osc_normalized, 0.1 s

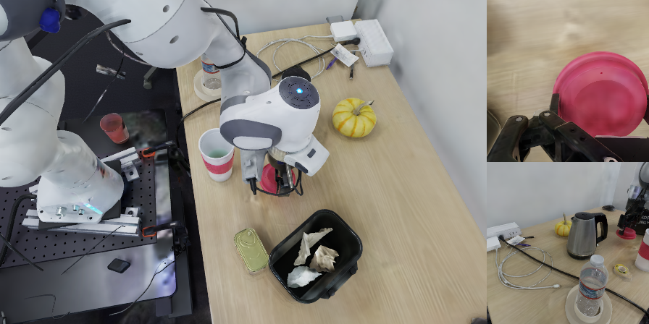R 484 -71 75, 0 1 -100, 11 99 1, 83. Camera 332 -390 822, 8 45 -89, 98 -17 0

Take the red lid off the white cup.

[0.004, 0.000, -0.051, 0.000, 0.000, 0.000, -0.51]
